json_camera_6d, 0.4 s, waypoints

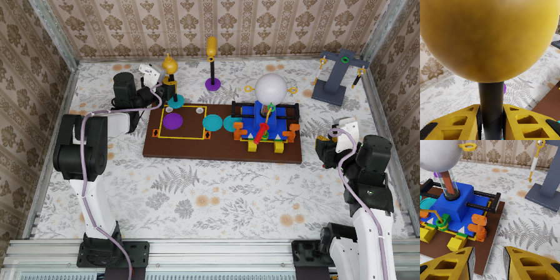R 315 -5 867, -21 -54 81, 97 -22 10, 23. L -123 -188 1047, 71 -50 50, 70 57 -42, 15. Camera 959, -3 -50 -87
{"right": {"position": [0.315, -0.005, 0.867], "rotation": [-0.125, -0.810, -0.573, 0.969, -0.224, 0.104], "gripper": 0.023}, "left": {"position": [-0.123, -0.188, 1.047], "rotation": [0.076, -0.651, -0.755, 0.703, 0.572, -0.423], "gripper": 0.015}}

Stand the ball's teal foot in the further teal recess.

{"right": {"position": [0.316, -0.005, 0.867], "rotation": [-0.123, -0.809, -0.575, 0.969, -0.223, 0.107], "gripper": 0.024}, "left": {"position": [-0.059, -0.168, 0.993], "rotation": [0.084, -0.545, -0.834, 0.568, 0.714, -0.409], "gripper": 0.000}}
